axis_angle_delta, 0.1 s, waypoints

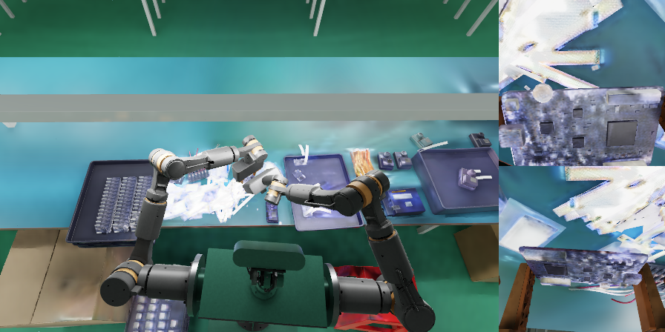R 456 49 125, 40 36 -84, -65 76 1, 72. L 480 72 113, 0 1 -100, 64 -77 0, 61. Camera -92 40 1170, 51 2 -86, 6 -100 1

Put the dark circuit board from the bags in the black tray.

right position: 0.2 0.2 -1.0; rotation: -0.17 0.95 0.25 0.1; gripper: 4.6
left position: 0.0 0.0 0.0; rotation: 0.87 0.02 0.50 0.2; gripper: 4.7
